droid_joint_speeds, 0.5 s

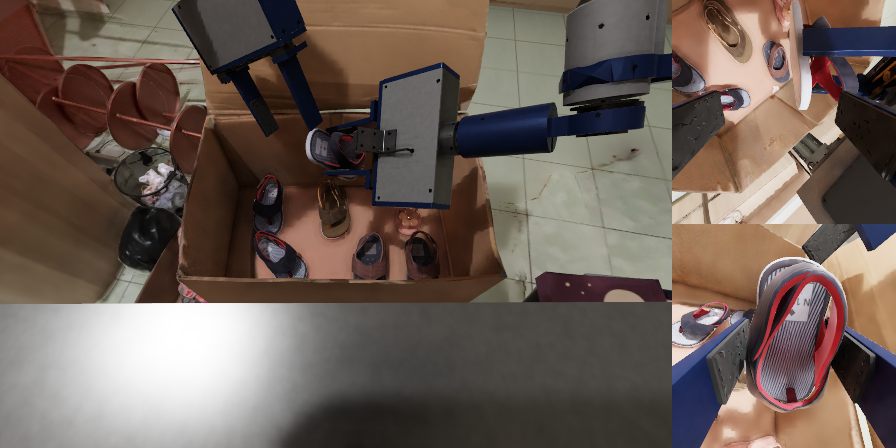R joints 9 68 -8 -113 57 38 13, 427 -1 254, 38 71 -59, 87 -6 49, 54. L joints -21 89 7 -47 -145 98 -21, 446 65 298, -41 -39 -82, -39 -74 55, 84. Torso joints 391. Base. Head 0 63. Camera 119 0 628, 45 0 -89, 0 -100 0

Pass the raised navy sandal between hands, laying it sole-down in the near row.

[0.14, -0.16, -0.04, -0.01, 0.33, -0.12, -0.27, 0.85, 0.00, 0.00, 0.00, 0.01, 0.00, 0.01, 0.00, 0.01, 0.000, 0.000, 0.000, 0.000, 0.00, 0.00]
